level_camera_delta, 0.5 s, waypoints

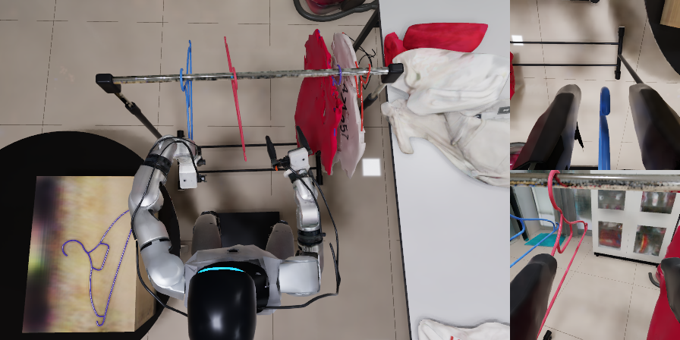R 107 955 270, -32 9 94, 95 2 32, 77. L -158 1091 218, -1 100 -1, -100 -1 -4, 32. Camera 1863, 3 98 18, 100 -3 0

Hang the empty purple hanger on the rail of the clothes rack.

R500500500500500500500 L492447498500491498501
